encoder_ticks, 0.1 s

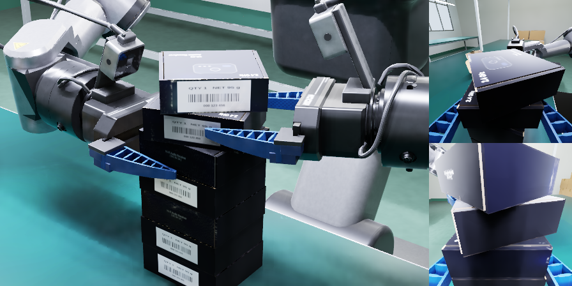R joints -34 -37 35 -76 46 -60 -9, 374 38 142, 0 100 -7, 100 0 0, 92. L joints -15 66 -33 -108 -18 -36 21, 364 79 197, 34 -94 -7, -94 -34 -1, 92. Camera 885 463 465, -72 -56 -42, -62 79 1
1656,1628,2442,1184,2567,1364,1946,92,1872,2796,1673,817,1841,1642,2284,92

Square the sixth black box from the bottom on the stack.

1657,1628,2442,1182,2567,1366,1946,83,1872,2796,1672,812,1841,1647,2284,83
